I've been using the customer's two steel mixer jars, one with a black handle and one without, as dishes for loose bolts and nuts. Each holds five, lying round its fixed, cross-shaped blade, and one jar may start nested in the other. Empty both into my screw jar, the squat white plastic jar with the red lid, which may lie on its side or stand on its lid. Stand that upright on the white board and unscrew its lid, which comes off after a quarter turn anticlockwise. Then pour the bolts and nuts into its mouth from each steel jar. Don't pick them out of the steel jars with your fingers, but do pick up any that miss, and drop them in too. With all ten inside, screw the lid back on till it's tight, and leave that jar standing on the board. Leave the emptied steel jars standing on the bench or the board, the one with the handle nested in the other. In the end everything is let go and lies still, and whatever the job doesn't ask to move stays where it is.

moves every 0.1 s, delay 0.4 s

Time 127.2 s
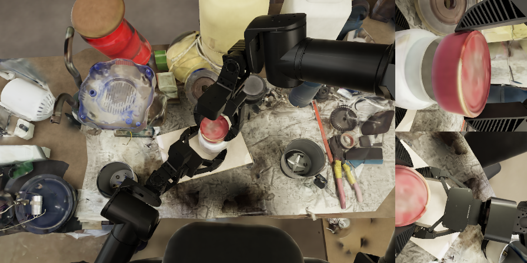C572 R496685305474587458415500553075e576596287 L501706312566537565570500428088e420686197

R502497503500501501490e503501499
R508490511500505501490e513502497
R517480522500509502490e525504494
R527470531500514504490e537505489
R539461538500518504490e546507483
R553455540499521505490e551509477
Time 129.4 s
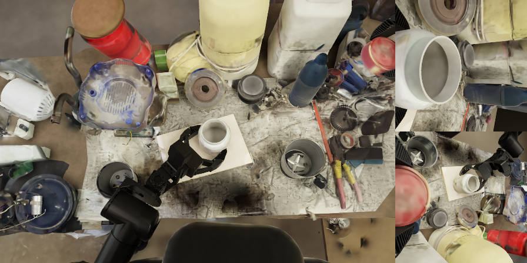C572 R577634327431573495492499600075e628607246 L501706312566537565570500428088e420686197

L500500500500500500507
hold
hold
hold
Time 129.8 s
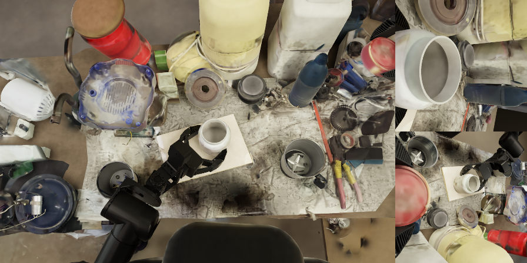C572 R577634327432573495492499600075e628607246 L501706312566537565570500428090e420686197

hold
hold
L490495490
L479490480
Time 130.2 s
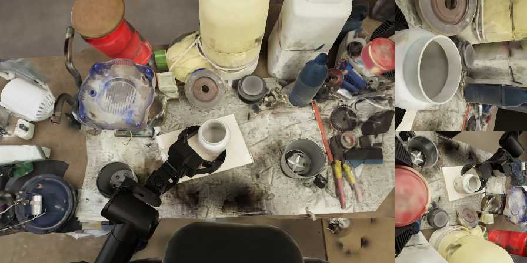C572 R577634327432573495492499600075e628607246 L501706312566538565570500428095e419686197

L482493483
L482494484499500501500
L477492480497501502500
L480493483
L478494484496501505493
L473495480492501508493
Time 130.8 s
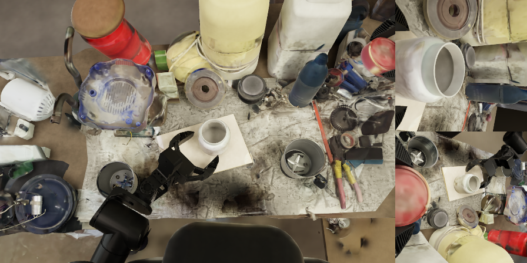C572 R577634327432573495492499600075e628607246 L495704306566538565570501428095e415682191

L472492483493501508494
L472491486494501507490
L468491488493501508492
L469490490493501508494
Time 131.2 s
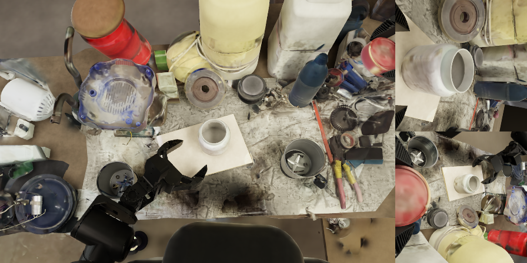C572 R577634327432573495492499600075e628607246 L484702297564548560569500427091e408677186

L468487495494501507490
L467485498495501507492
L464484501496501507494
L478489502498500504500e484491513
